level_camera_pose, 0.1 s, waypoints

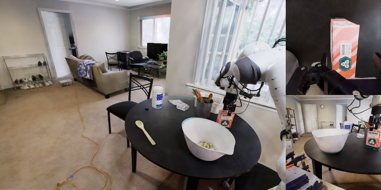R 635 543 895, 0 100 -1, -15 -1 -99, 79. Camera 706, 0 41 91, 100 -1 0
R659636474500600499485499401079

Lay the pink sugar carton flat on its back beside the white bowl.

R660640476500600500485500401079
